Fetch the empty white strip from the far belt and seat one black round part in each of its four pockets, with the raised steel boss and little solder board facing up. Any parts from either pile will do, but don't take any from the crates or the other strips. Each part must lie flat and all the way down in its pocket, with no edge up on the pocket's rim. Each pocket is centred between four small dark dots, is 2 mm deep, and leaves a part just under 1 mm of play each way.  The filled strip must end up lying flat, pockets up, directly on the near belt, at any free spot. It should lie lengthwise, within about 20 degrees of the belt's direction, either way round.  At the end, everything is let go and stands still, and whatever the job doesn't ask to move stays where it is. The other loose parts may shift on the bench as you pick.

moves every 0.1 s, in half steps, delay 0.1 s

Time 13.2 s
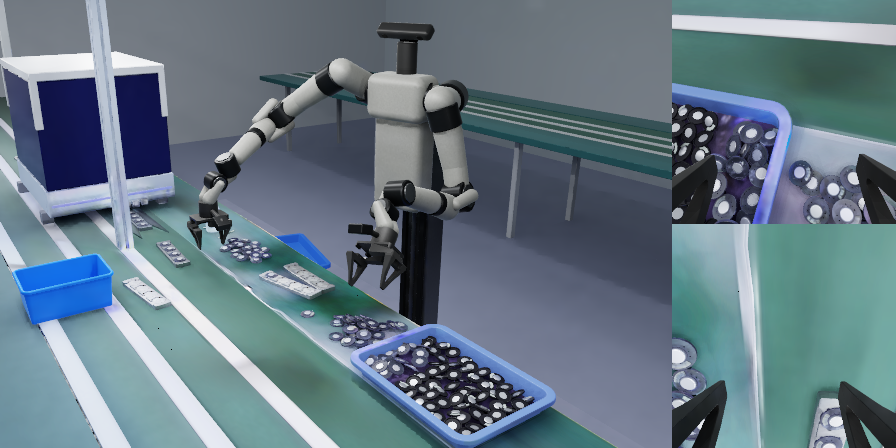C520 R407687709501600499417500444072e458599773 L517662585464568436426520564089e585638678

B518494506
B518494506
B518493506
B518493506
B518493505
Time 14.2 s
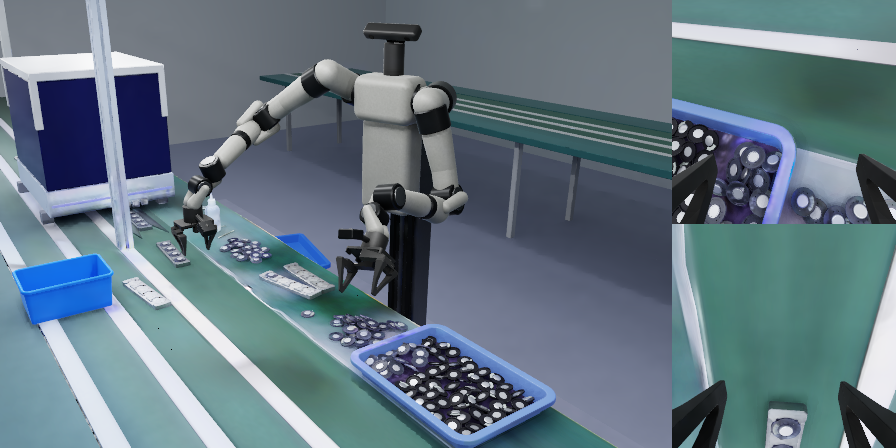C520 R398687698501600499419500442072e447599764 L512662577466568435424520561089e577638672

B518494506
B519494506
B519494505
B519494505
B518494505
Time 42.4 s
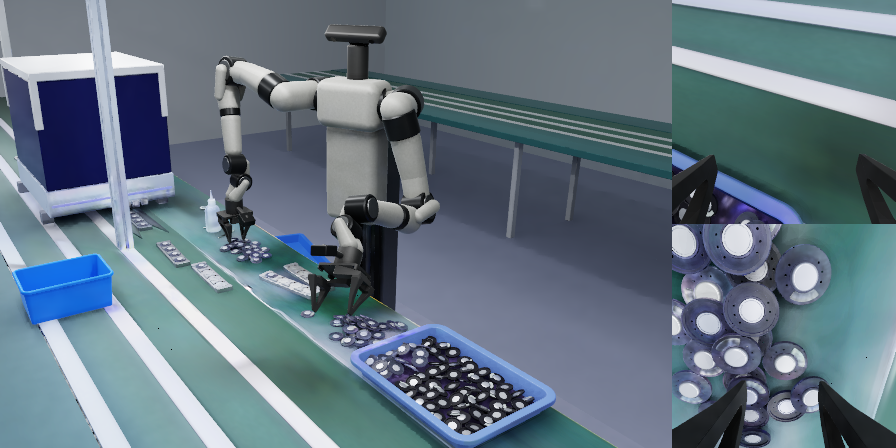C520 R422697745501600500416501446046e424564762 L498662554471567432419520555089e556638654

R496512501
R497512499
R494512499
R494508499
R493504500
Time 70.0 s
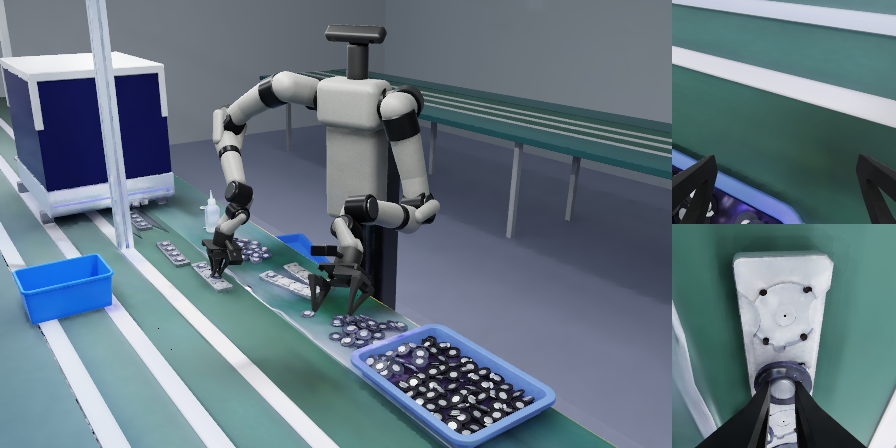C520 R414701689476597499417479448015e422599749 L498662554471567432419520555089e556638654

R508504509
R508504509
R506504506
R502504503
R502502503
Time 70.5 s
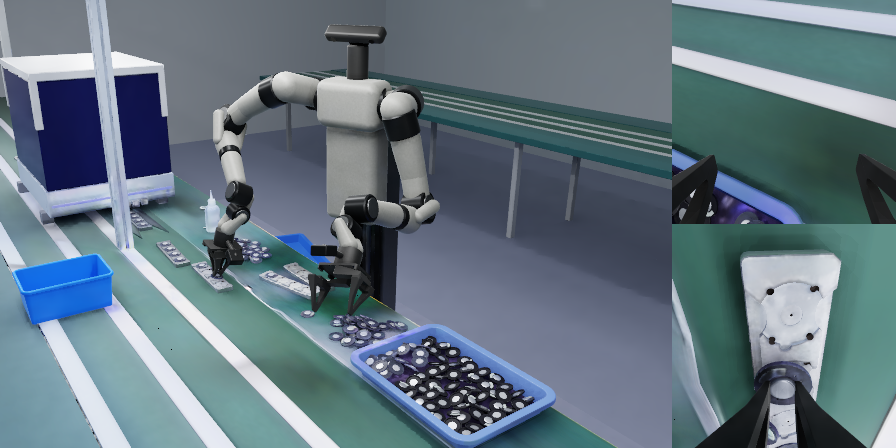C520 R415702689477597499417480449015e422598749 L498662554471567432419520555089e556638654

hold
R502502503
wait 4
R493498497
R485494495
R479482490
R471470485
R460464479
R451462473
R462480475
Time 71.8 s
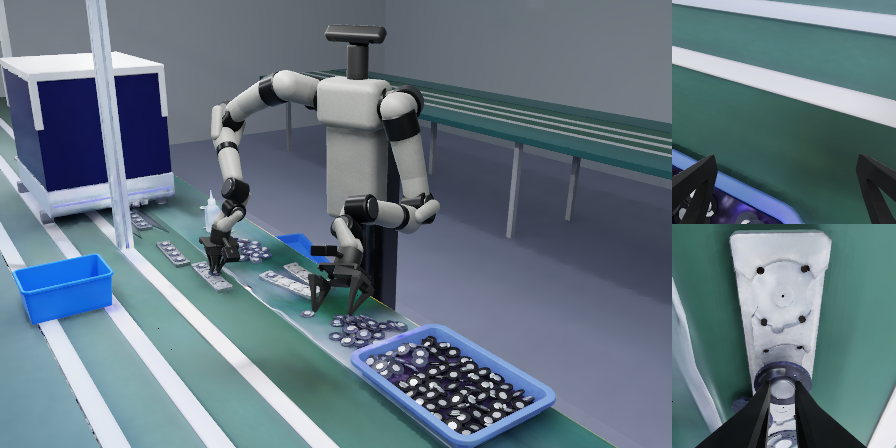C520 R412698690480598502416484448015e421596749 L498662554471567432419520555089e556638654

R472496483
R481500486
R490496485
R498498482
R500500486
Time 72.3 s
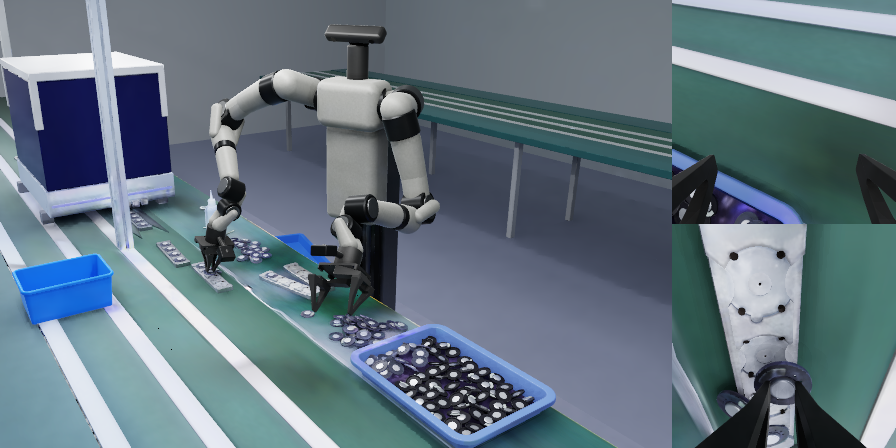C520 R410699690480598503416484449015e420595749 L498662554471567432419520555089e556638654

R500500486
R497500485496498505490
R493496483496498505490
R488492482496498505490
R485490484497500507490
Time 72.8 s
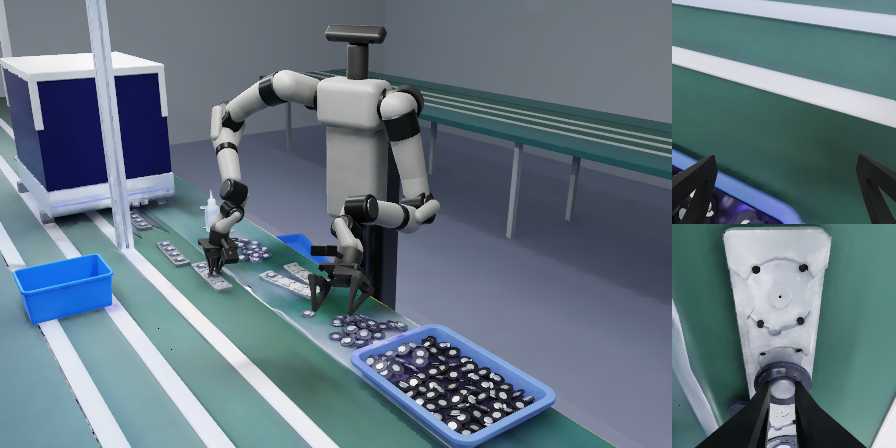C520 R412701690480598502416484448015e421596749 L498662554471567432419520555089e556638654

R486490483496500505490
R485490481496498505490
R486490483496498505490
R490492485
R494496492
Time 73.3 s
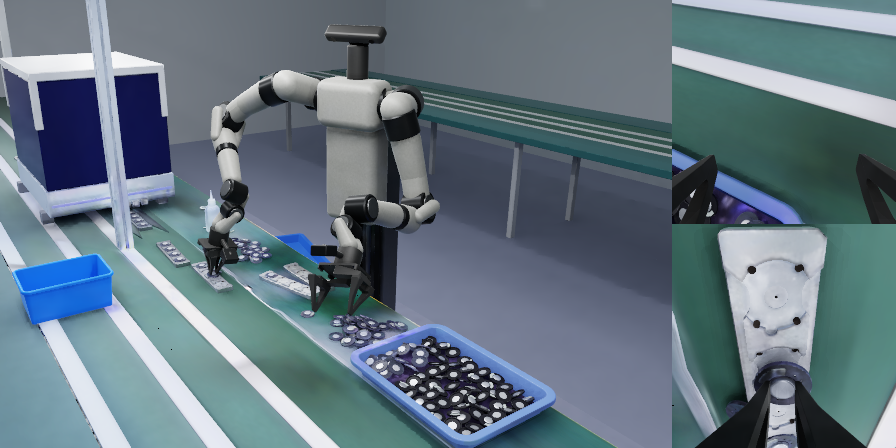C520 R412701690479598502416483448015e421597749 L498662554471567432419520555089e556638654

R496496493
R495496496
R496498498
R496498498
hold
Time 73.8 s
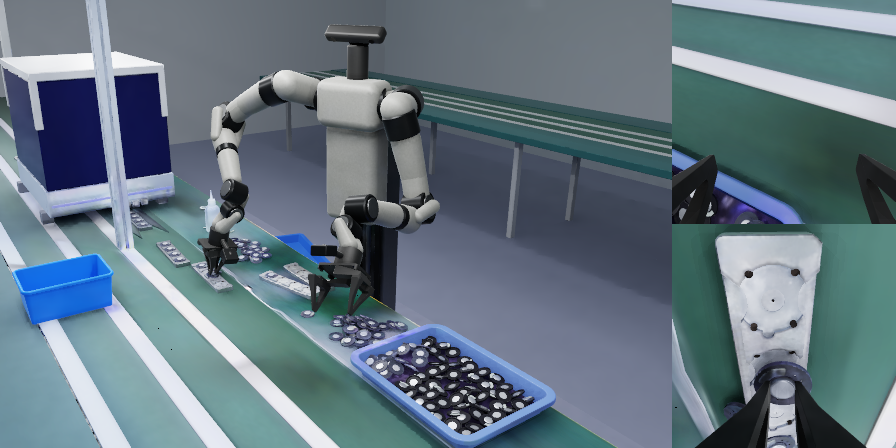C520 R411700689479598501416482448015e421597748 L498662554471567432419520555089e556638654

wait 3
R501506502
R502510503
R505514504
R507514503
R511512505
R513510506
R514508507
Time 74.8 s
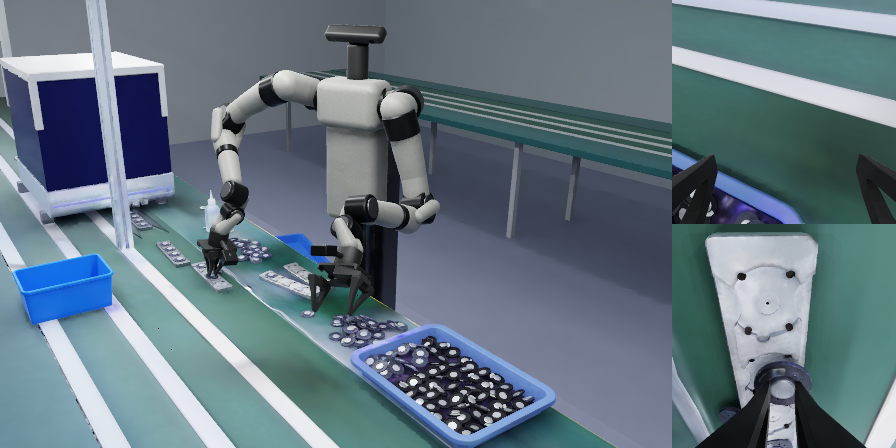C520 R411702689477597501417481448015e421598748 L498662554471567432419520555089e556638654

R516506506
R518506510
R520506508
R520506508
R519506511
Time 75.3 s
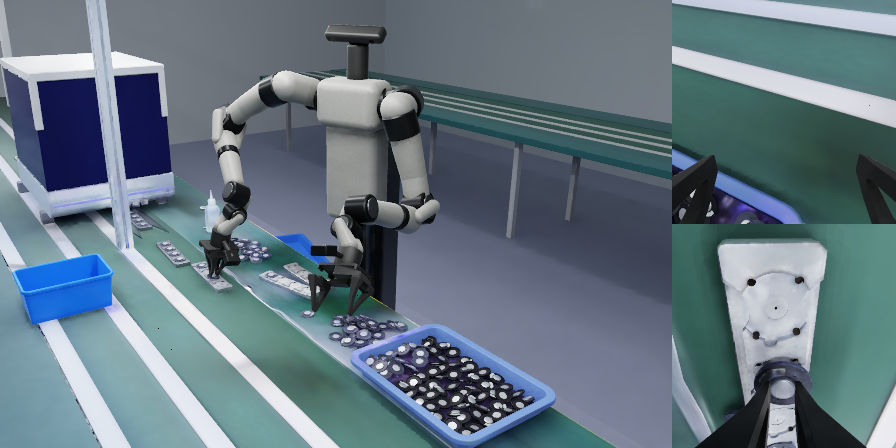C520 R412702689476597500417480448015e421598748 L498662554471567432419520555089e556638654

R517504511
R514504507
R512504507
R510506508
R510506508
R512504507
R512504507
R508504504
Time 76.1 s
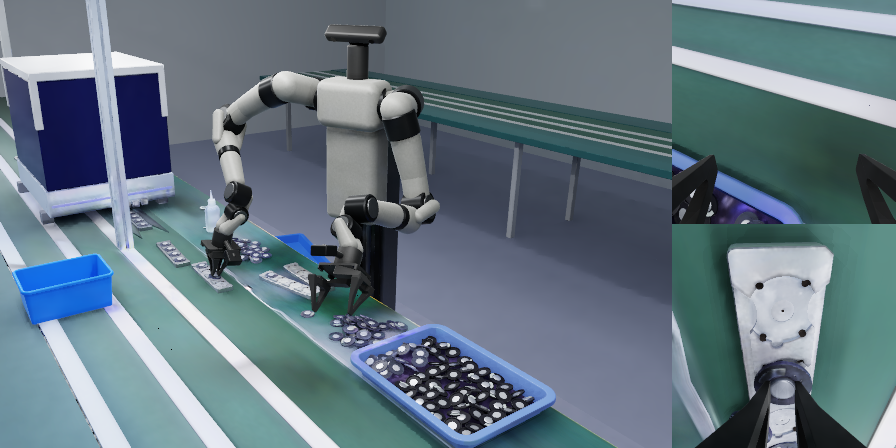C520 R413702689476597500417480448015e422599749 L498662554471567432419520555089e556638654

R508504504
R507504503
R505504504
R505504504
R505504504
R505502504
R504502502
R504502502
R504502502
R502502503
hold
R504502502
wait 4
R503502501500500500532
R503502501500500500532
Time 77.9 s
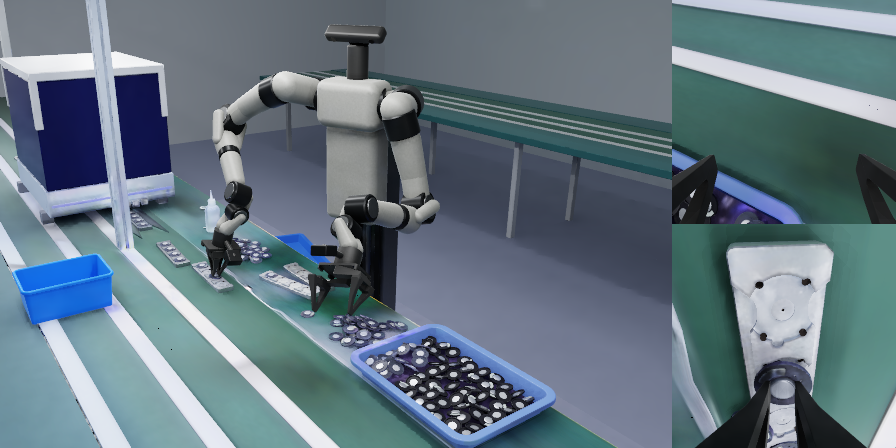C520 R414702690477597500417480449022e422599749 L498662554471567432419520555089e556638654

R500500500500500500524
R485492491498500504506
R481492489
R481492489496500505500
R485492488
R490484492
R491474494
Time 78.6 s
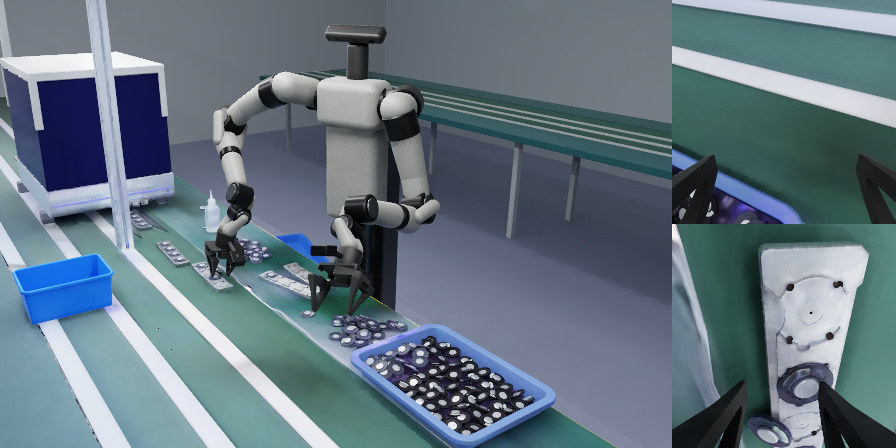C520 R416703691479598502416483448046e422598750 L498662554471567432419520555089e556638654

R496460508
R498450518500500500500
R498460544500500500500
R501474564500500500500
R504486560
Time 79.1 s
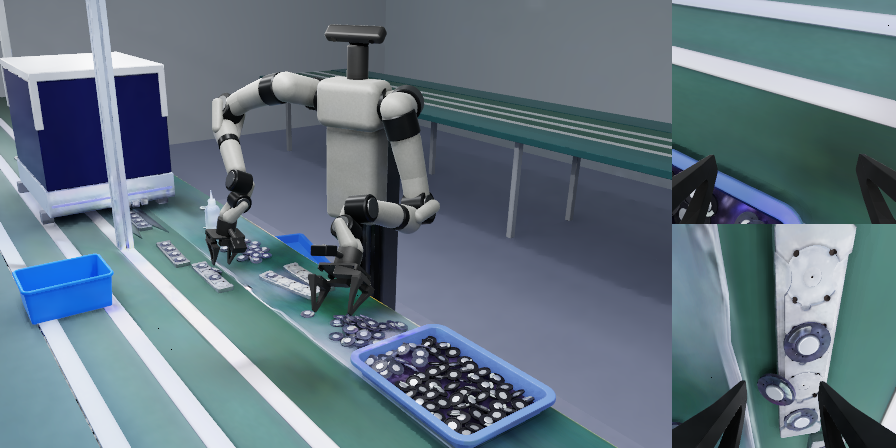C520 R417693697481598500416483448046e421588754 L498662554471567432419520555089e556638654

R512498566502498496500
R518500567498498494500
R516500576499500496500
R515500577501500494500
R517498573501498494500
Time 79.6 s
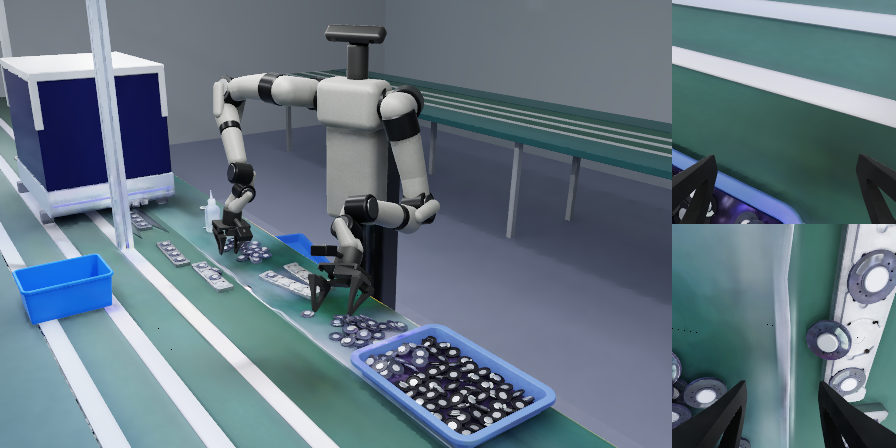C520 R422694714487599500416488447046e422576760 L498662554471567432419520555089e556638654

R514498572501498494500
R517498573501498494500
R514498572499498496500
R511498572499498496500
R511500572499498496500
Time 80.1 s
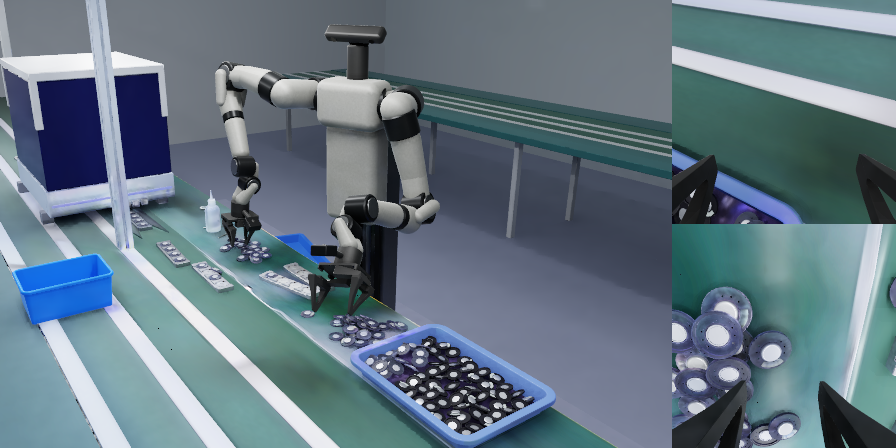C520 R428693731495600499416495446046e424566762 L498662554471567432419520555089e556638654

R506500578502498499500
R508500578502498499500
R511500574501498497500
R512500576501498497500
R509500571501498497500e513490508
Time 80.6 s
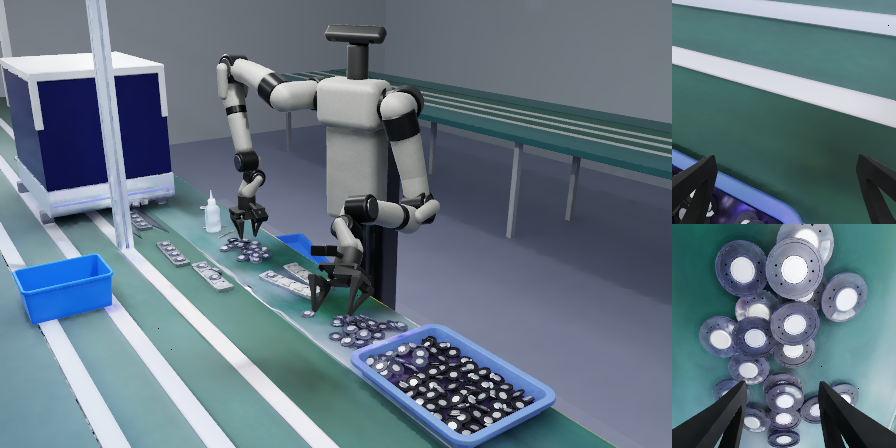C520 R432694749500600499416499445046e425561763 L498662554471567432419520555089e556638654

R507504562e508500509
R493508533
R494510509493498504500
R503510519
R499514517
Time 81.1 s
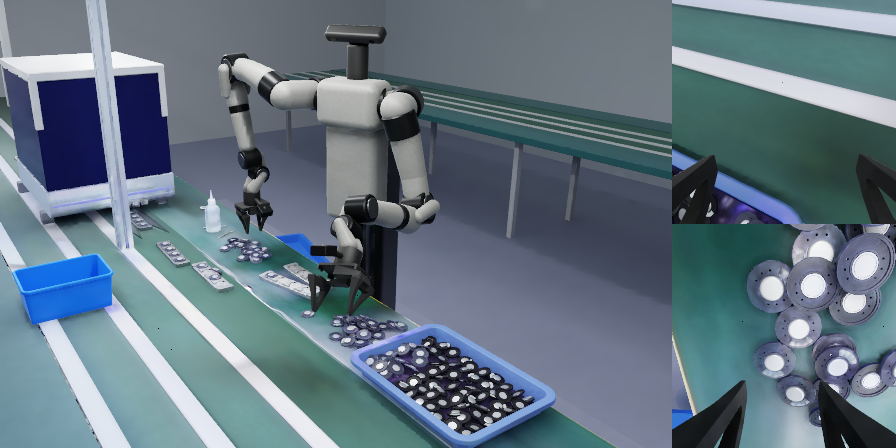C520 R434695761500600500416501446046e426562763 L498662554471567432419520555089e556638654

R501518504
R502520499
R498518501
R496512501
R493510497
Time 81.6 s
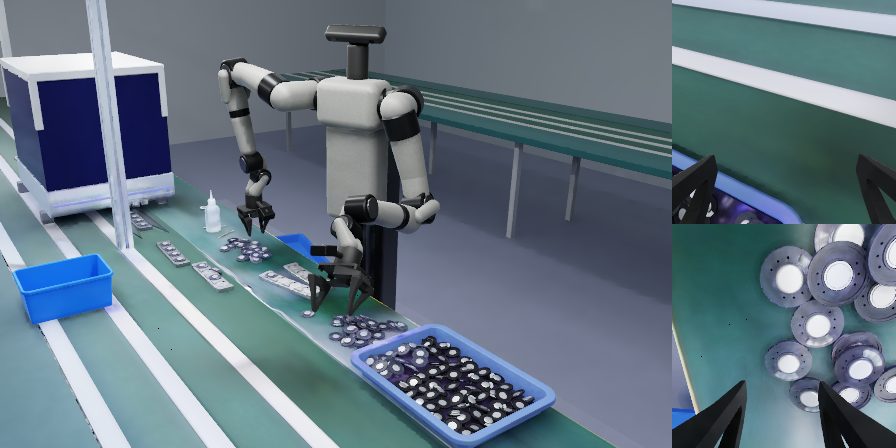C520 R436698764501600501416502446046e426565764 L498662554471567432419520555089e556638654

R494512494
R494512494
R494510494
R493508497
R492504498
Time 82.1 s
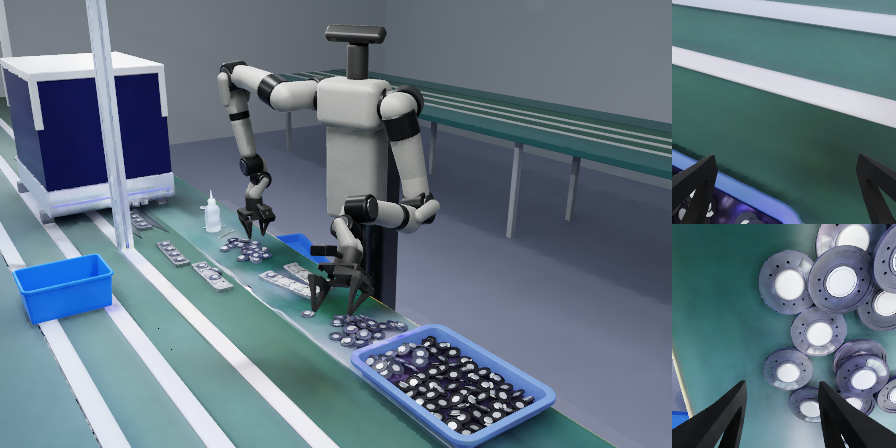C520 R436700763502600500416502445046e425567764 L498662554471567432419520555089e556638654

R493502500
R492502498
R492502498
R492502498
R494502499
hold
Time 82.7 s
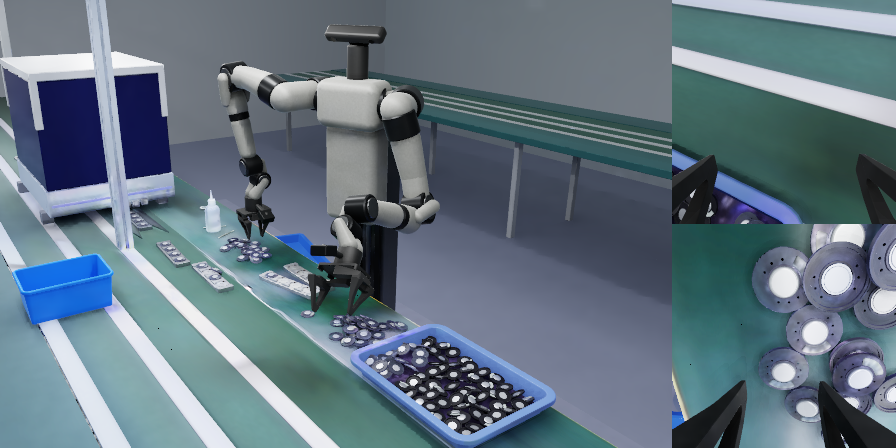C520 R435701763501600500416500445046e425568764 L498662554471567432419520555089e556638654

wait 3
R501506502500500500491
R502514503500500500491
R504512502500500500485
R504510499499500498491
R502512499499500498496
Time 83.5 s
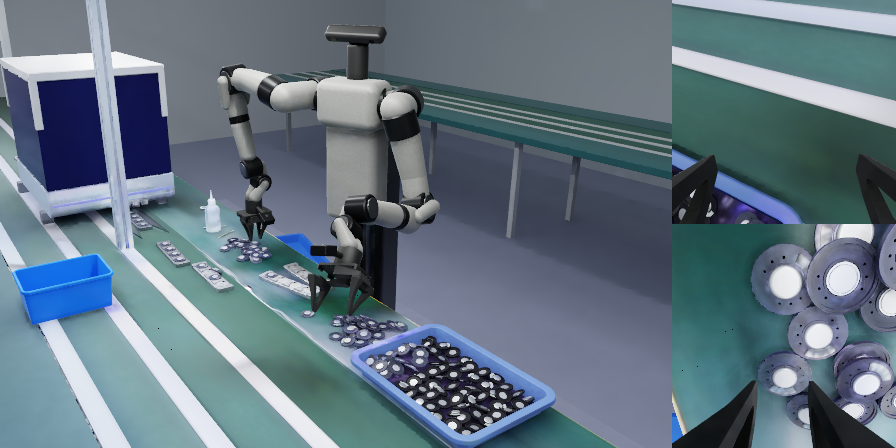C520 R435703763500600500416500445028e425570764 L498662554471567432419520555089e556638654

R500514500
R503512498
R506510498
R503510498
R503506498
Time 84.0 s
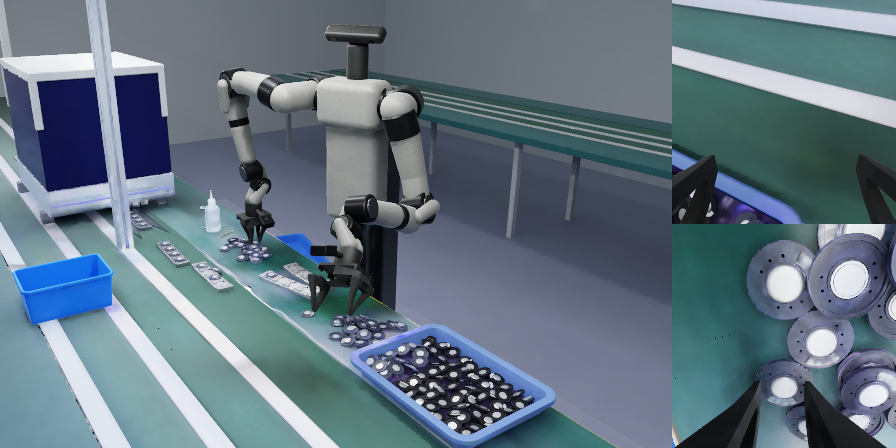C520 R435705763500600500416500445028e425572764 L498662554471567432419520555089e556638654

R502504499
R502504499
R502504499
R502504499
R502504499
R503502498
R502502499
R503504498
R502504499
R502502499
R502502499
R503504498
R502504499500500500491
R502502499500500500491
R503502498500498500483
R502498499500498500486
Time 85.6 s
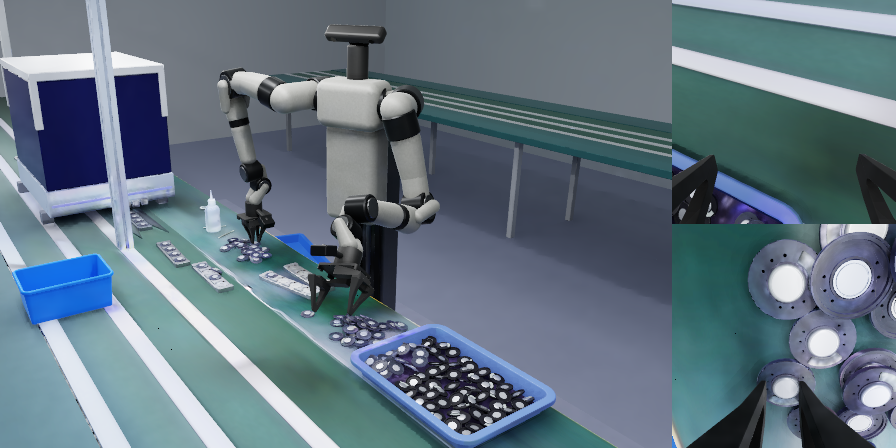C520 R435705763500600500416500445017e425572764 L498662554471567432419520555089e556638654

R505498497502500499488
R506498498501500497489
R503498501502498499493
R503500501500498500493
R503500501500500500493
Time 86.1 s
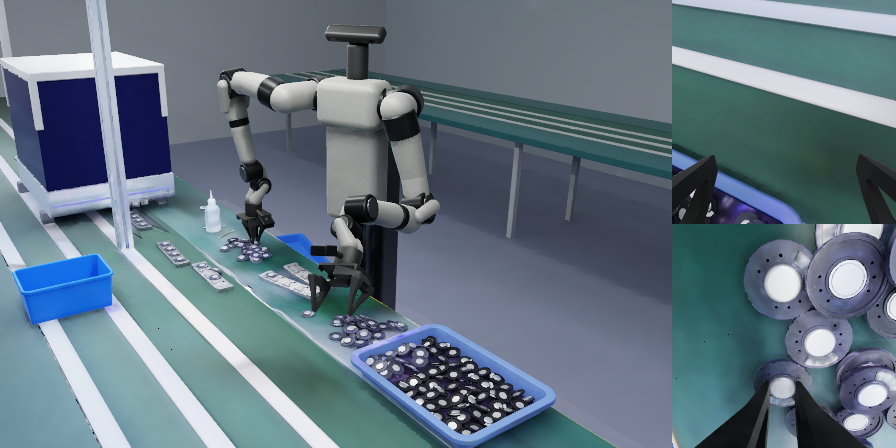C520 R435705763500600500416499445016e425572764 L498662554471567432419520555089e556638654

R504500499
R502488499
R500476500
R501456490
R492442488
R485452462499498503490
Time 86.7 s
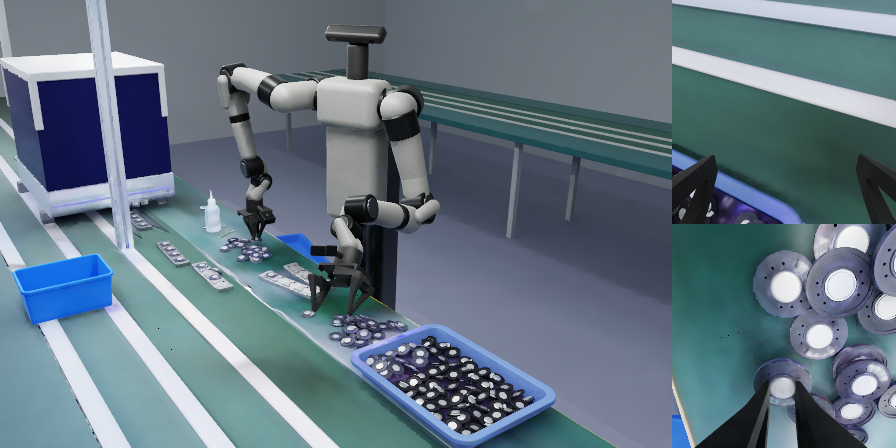C520 R436699761500600499416500446016e425567764 L498662554471567432419520555089e556638654

R478466445499498506490
R481476438
R483486434497500502490
R475494433499502506490
R479498425497502507490
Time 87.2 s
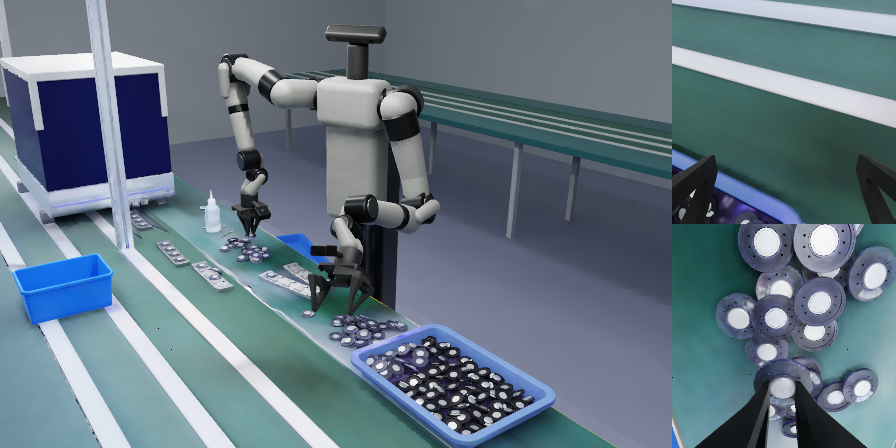C520 R430693749496600500416497445016e426561763 L498662554471567432419520555089e556638654

R495500446
R494500447
R485500441499502503490
R480498415493500504490
R496498443
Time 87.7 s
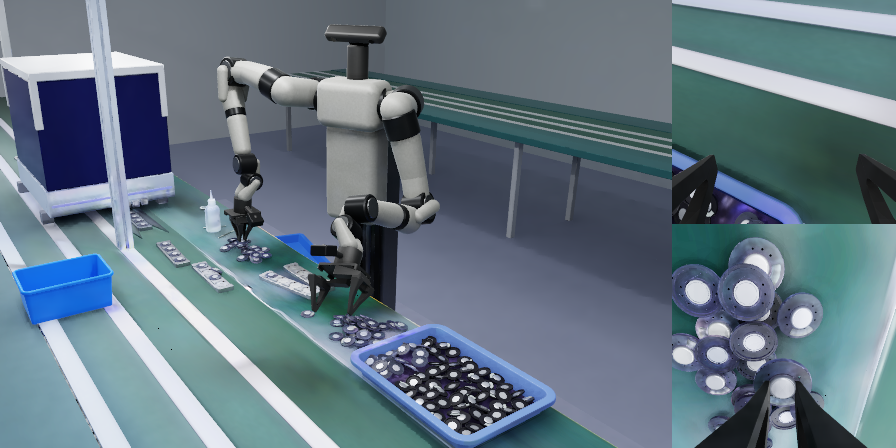C520 R427694733493600497416492446016e425565763 L498662554471567432419520555089e556638654

R494498451498500501490
R486498439499502503490
R483498413493500504490
R493498442
R497500452497502499490
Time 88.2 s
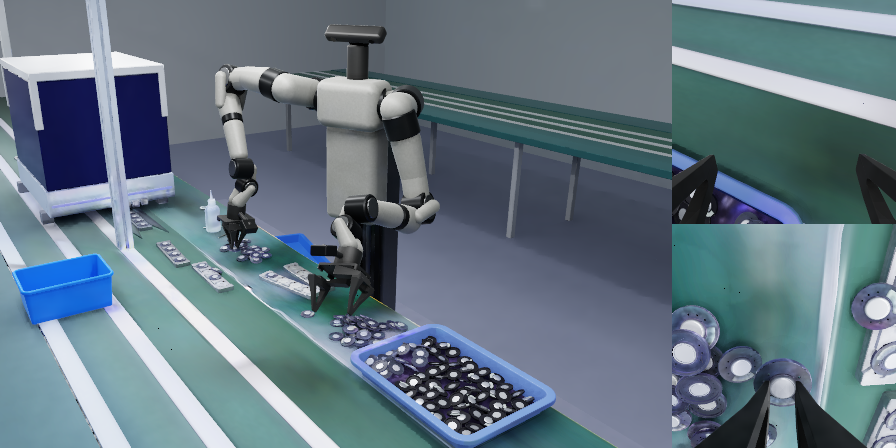C520 R423694719489599495417488446016e423571761 L498662554471567432419520555089e556638654

R489498440498502501490
R481498417496500505490
R490498444
R492500452497500502490
R483500444
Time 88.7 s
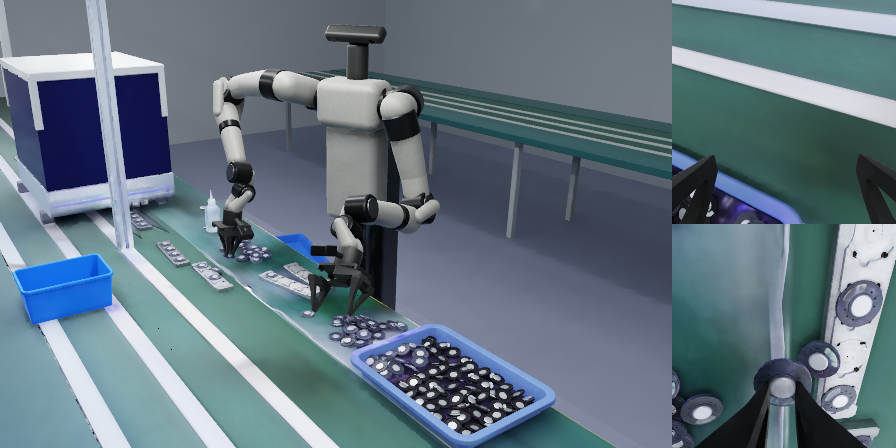C520 R421693706487599494417486446016e421578757 L498662554471567432419520555089e556638654

R478500426498502504490e491532465
R485496445e494518473
R488496446
R485500441499500503490
R484500424497500502490
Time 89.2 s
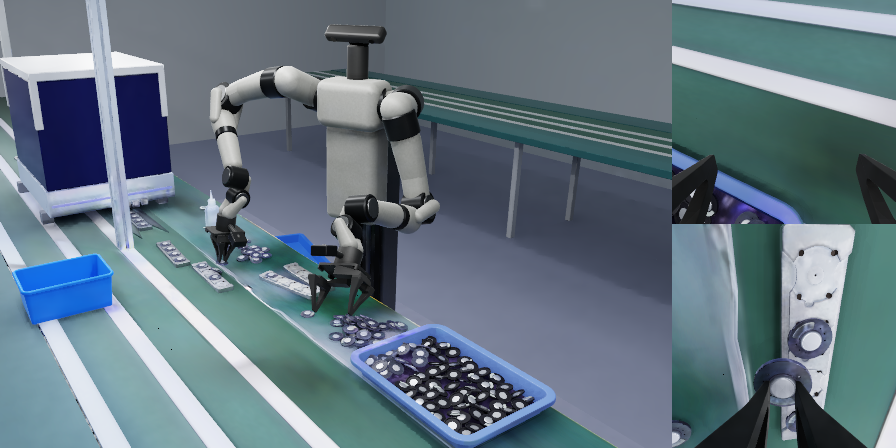C520 R418694693485599495416485447016e420585751 L498662554471567432419520555089e556638654

R480498422495500503490
R484504439
R491506453
R492502467
R493508478
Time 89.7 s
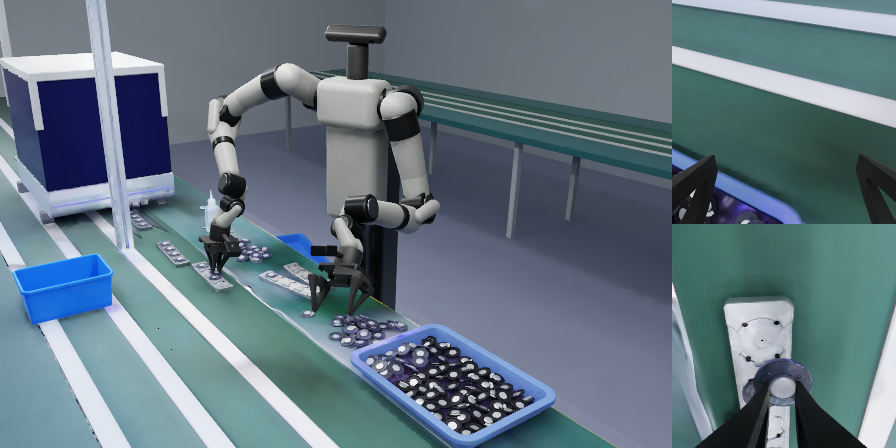C520 R415695679485599492417483448016e419592744 L498662554471567432419520555089e556638654

R495516489
R500520493
R501512494
R506512501
R506510506
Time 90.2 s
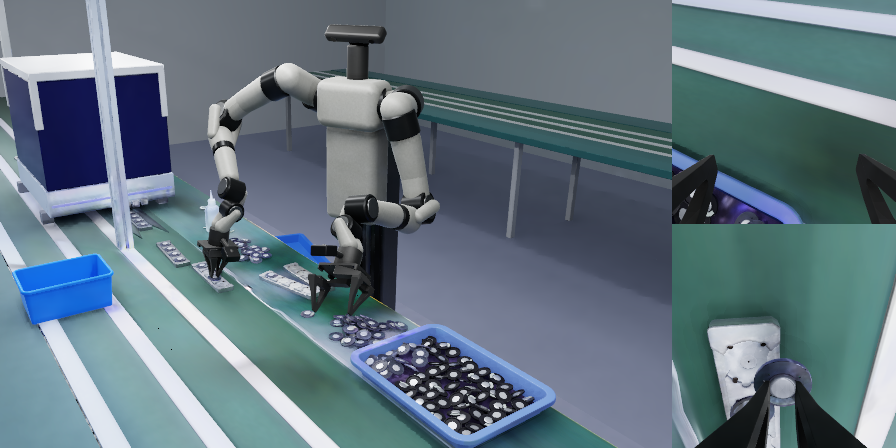C520 R415698677484598492417482448016e420595742 L498662554471567432419520555089e556638654

R508512504
R508510504
R509510503
R505508504
R504504502
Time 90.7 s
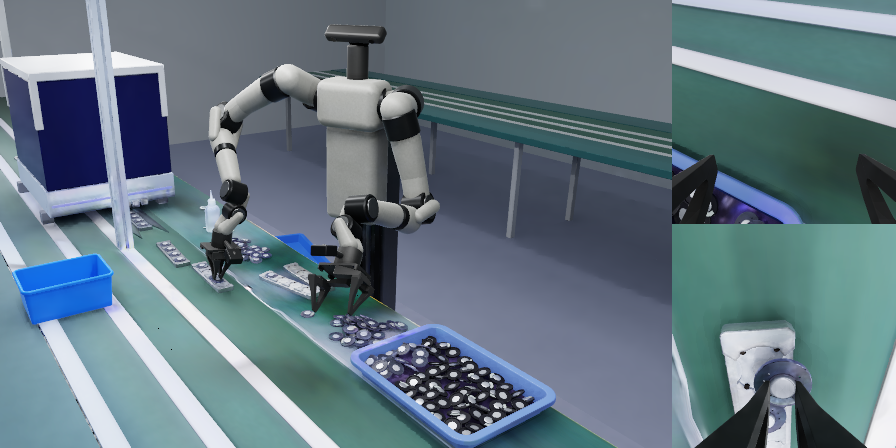C520 R417700678484598492417483448016e420596743 L498662554471567432419520555089e556638654

hold
hold
hold
hold
hold
hold
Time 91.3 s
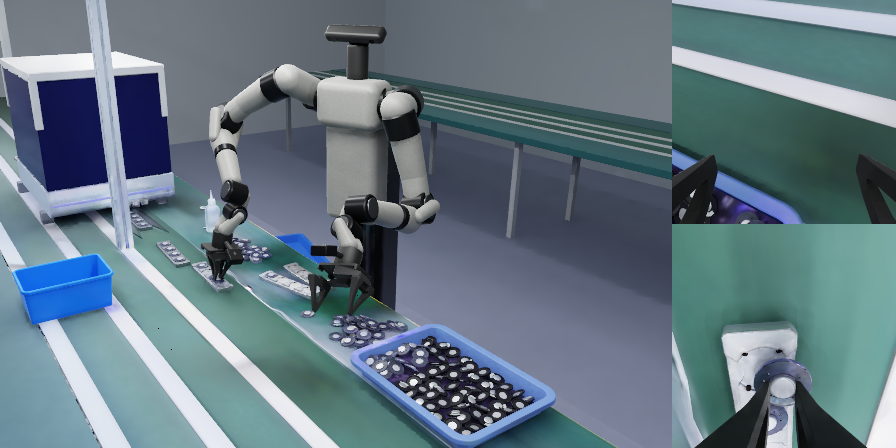C520 R417700678484598492417482448016e420597743 L498662554471567432419520555089e556638654

R501506502
R504510502
R508512502
R508514504
R506510506
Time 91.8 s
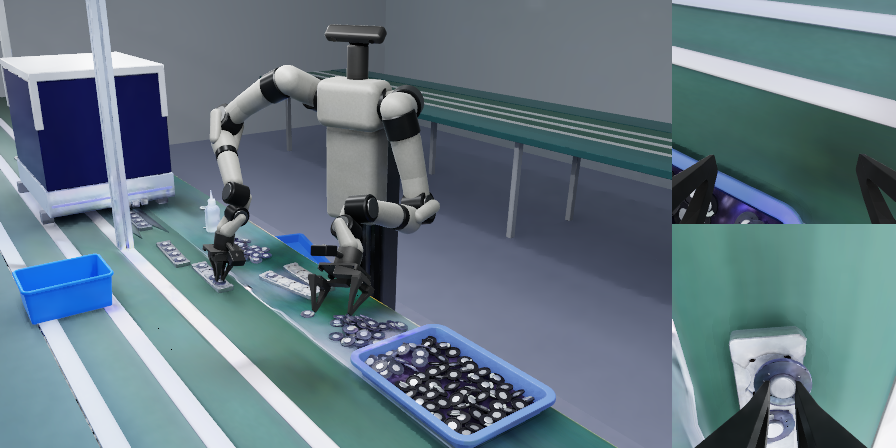C520 R419701678484598492417482448016e421598743 L498662554471567432419520555089e556638654

R508506504
R507502503
R508500502
R511502505
R512502507
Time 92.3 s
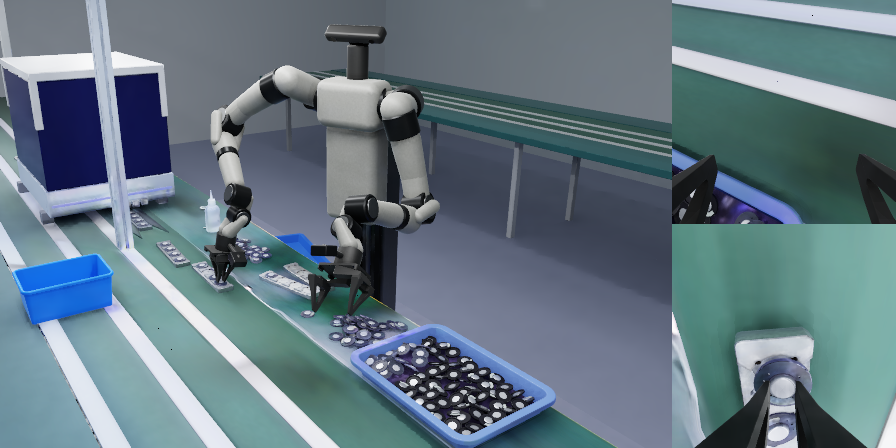C520 R419702679482598492417480448016e421599743 L498662554471567432419520555089e556638654

R514502507
R519502507
R515502505
R512504504
R512504504
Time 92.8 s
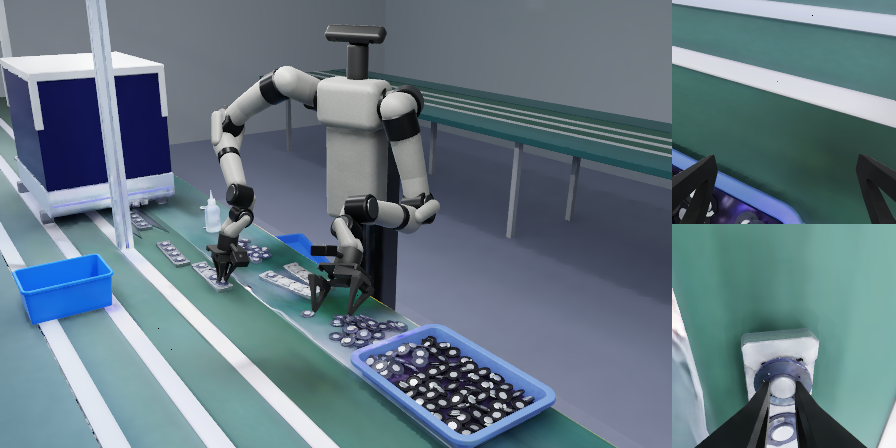C520 R420702679482598491417480448016e421599743 L498662554471567432419520555089e556638654

R512504504
R511504505
R511504505
R511504505
R511502505
R509502503
R508502502
R504502502
R504502502
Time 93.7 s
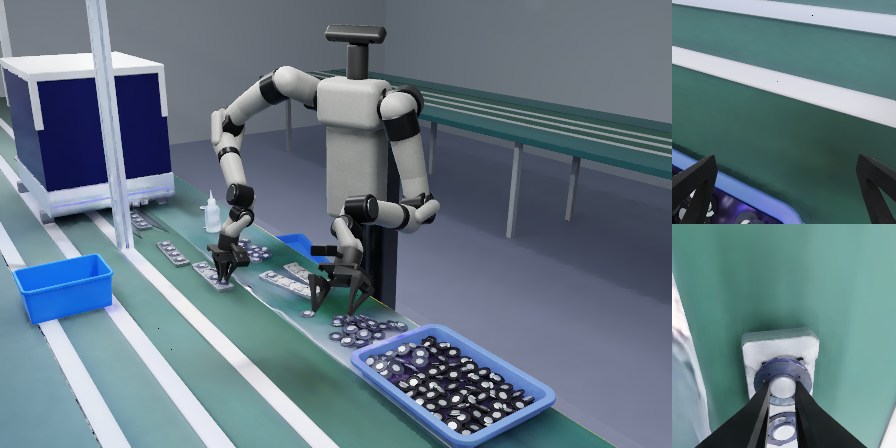C520 R421702679482598491417480448016e421599743 L498662554471567432419520555089e556638654

R504502502
R504502502
R502502503
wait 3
R502502499500500500532
R502502499500498500532
R497500499499500503523
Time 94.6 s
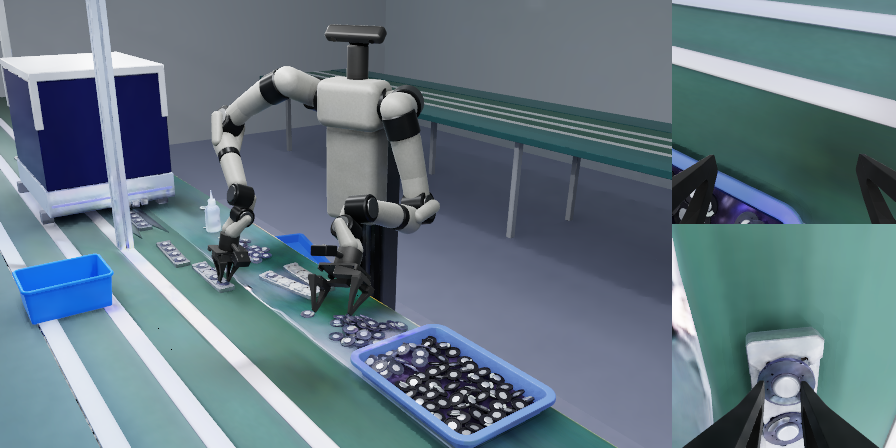C520 R422703680484598493417482448041e421599743 L498662554471567432419520555089e556638654

R489496495498500504505
R483492489496500505500
R486492490
R490494492
R494488494
R495480496
R493462500500500500500
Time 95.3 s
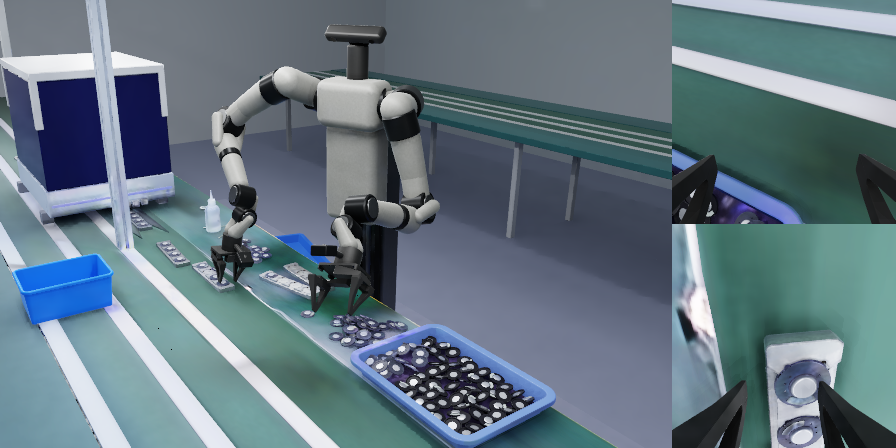C520 R424702680485599492417483447045e421597744 L498662554471567432419520555089e556638654

R484452508503500498500
R471456521508498490500
R468466535512498482500
R470480534510500486500
R477488523506500491500
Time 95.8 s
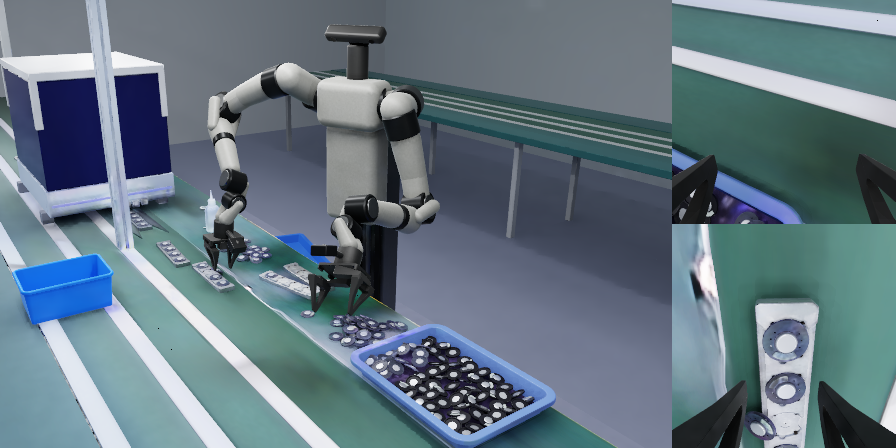C520 R418692684493600496417492445045e419588746 L498662554471567432419520555089e556638654

R487496520504500492500
R483496518506500494500
R484498515
R486498514503500498500
R487496516502500496500
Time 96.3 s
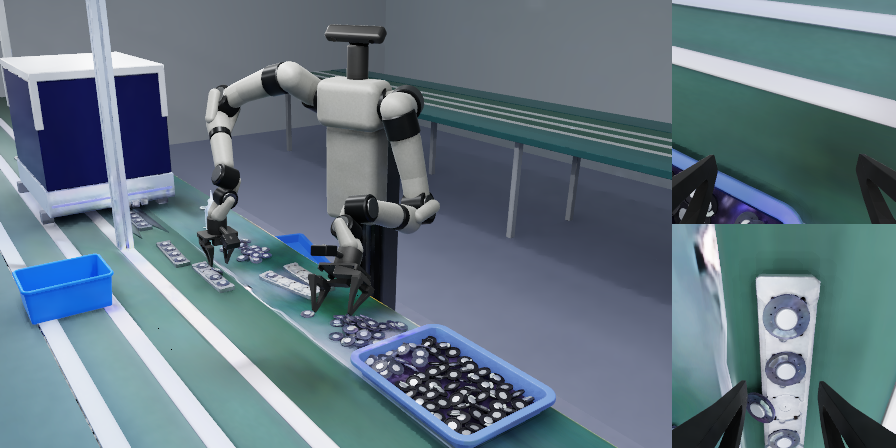C520 R417692686499600498417498444045e419584748 L498662554471567432419520555089e556638654

R484496515
R486498512
R493500504
R495500503
R495498503
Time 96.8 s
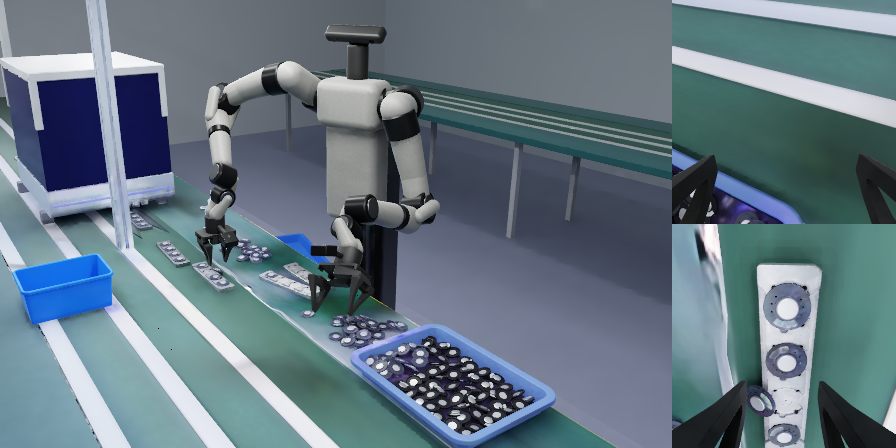C520 R416691688500600498417499444045e419583749 L498662554471567432419520555089e556638654

R495498503
R494500502
R495500503
hold
hold
